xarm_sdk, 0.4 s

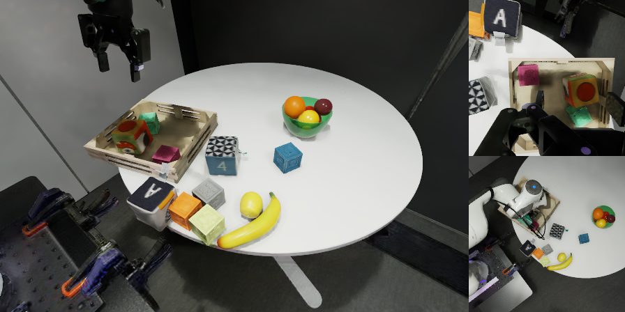R 431 77 271, -20 9 -98, -29 95 14, 77. Camera 207 -415 478, 56 46 -69, 61 -79 -3
arm.set_servo_cartesian([431.2, 76.8, 270.8, 171.6, -9.5, -161.9])
arm.set_gripper_position(739)

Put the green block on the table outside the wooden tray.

arm.set_servo_cartesian([465.7, 122.9, 220.4, 174.0, -5.1, -150.0])
arm.set_gripper_position(745)
